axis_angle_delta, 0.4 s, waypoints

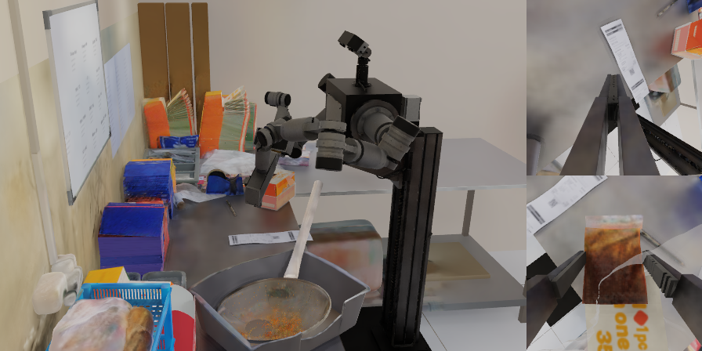R 307 -227 159, 32 38 -87, 78 -63 1, 59. L 365 190 206, 0 -51 -86, -42 -78 46, 0. Camera 511 1777 885, -9 -93 -34, -100 10 0

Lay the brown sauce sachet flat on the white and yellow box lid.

right position: -2.1 -4.2 -1.8; rotation: -0.04 0.01 1.00 5.1; gripper: 5.3
left position: 0.0 -0.2 0.0; rotation: 0.69 -0.71 -0.17 0.2
